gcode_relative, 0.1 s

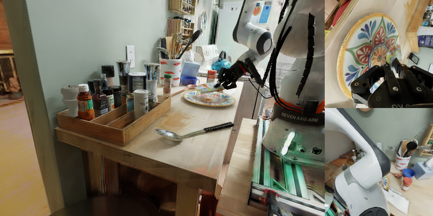R 290 -292 69, 54 52 -66, 49 45 75, 18. Camera 109 649 293, 43 -83 -35, -88 -47 3

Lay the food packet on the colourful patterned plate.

G91 G1 X-1.1 Y0.3 Z-4.5 A0.0 B0.0 C0.0 S0.4
